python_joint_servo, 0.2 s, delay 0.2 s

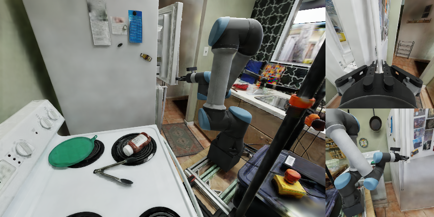R joints -216 -78 142 -224 -51 -13, 553 -43 271, 96 8 -26, 9 -100 0, 16. Camera -249 696 539, 71 -53 -46, -57 -82 5
arm.servo_j([-3.768, -1.369, 2.478, -3.908, -0.888, -0.222])
arm.gripper.move(0.016)

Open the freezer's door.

arm.servo_j([-3.891, -1.373, 2.463, -3.828, -0.737, -0.304])
